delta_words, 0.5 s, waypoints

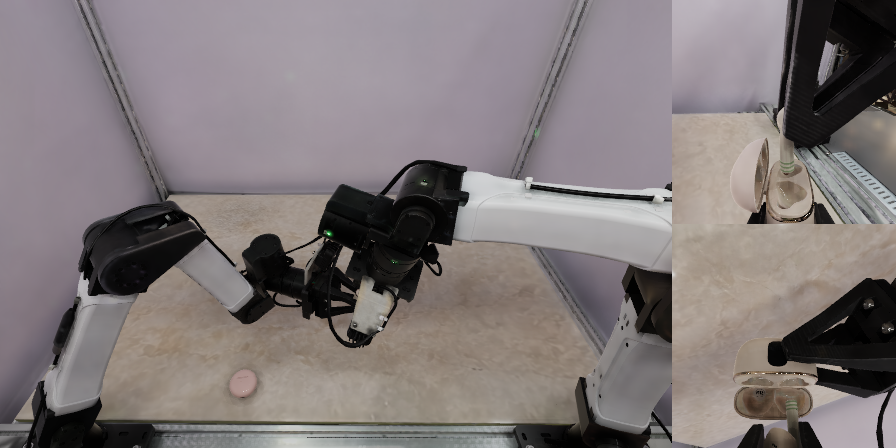R 60 437 366, -8 91 40, -93 -22 31, 18. L 36 492 375, 92 -6 -38, -38 -17 -91, 23. Camera 642, -1 64 77, 100 1 0

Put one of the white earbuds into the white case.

R left 5 up 1 away 2 tipaway 1 cw 1 tipleft 1 close 3 L right 0 tipaway 0 close 6
